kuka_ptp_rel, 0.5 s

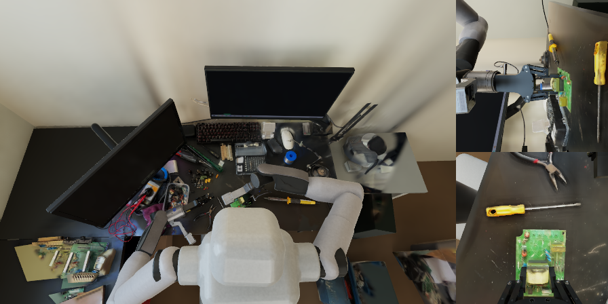R joints 62 38 -88 -114 6 49 63, 267 -19 62, -11 24 -97, 93 37 -1, 29. L joints 29 42 6 -97 87 -47 41, 276 129 109, 42 -91 -1, 0 1 -100, 25. Camera 13 50 1192, 41 0 -91, -2 -100 -1

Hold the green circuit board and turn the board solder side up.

R: PTP_REL {A1 9.58, A2 3.53, A3 -2.28, A4 1.93, A5 5.83, A6 -5.81, A7 2.83}
R: GRIP(0.0)
L: PTP_REL {A1 -5.36, A2 -5.20, A3 6.61, A4 -0.94, A5 -1.08, A6 2.88, A7 -8.08}
L: GRIP(24.4)
